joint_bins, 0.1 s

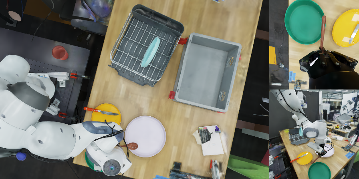R joints -15 28 -7 -128 9 154 -43, 491 -208 68, -3 2 -100, -21 98 2, 10. Camera 523 59 1207, -1 6 -100, 97 24 0

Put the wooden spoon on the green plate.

123 126 129 124 129 131 122 1
